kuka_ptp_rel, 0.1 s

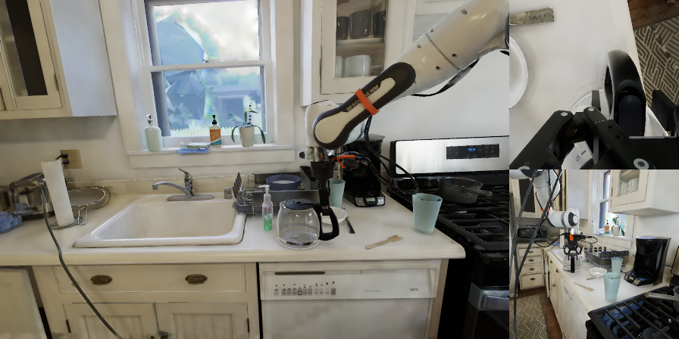R joints 3 22 8 -105 -7 124 -27, 609 104 125, -7 -7 -100, -69 73 0, 55. Camera 49 677 453, 85 -47 -23, -49 -87 -4

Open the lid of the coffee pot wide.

PTP_REL {A1 -0.03, A2 -0.02, A3 0.02, A4 -0.06, A5 0.08, A6 0.06, A7 -0.02}
GRIP(58.3)
